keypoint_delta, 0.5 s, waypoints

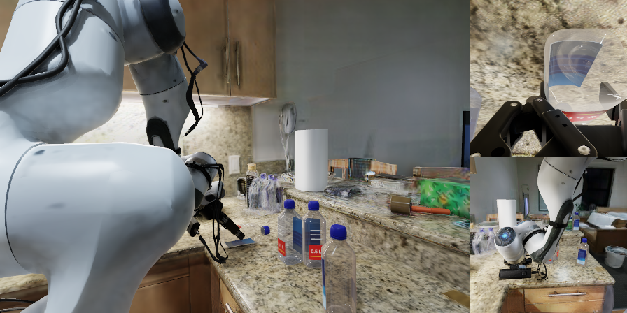R -1 318 807, 62 75 23, -38 3 93, 58. Camera 358, 0 6 100, 100 3 0

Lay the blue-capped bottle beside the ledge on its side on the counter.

R501501507503504491489501517
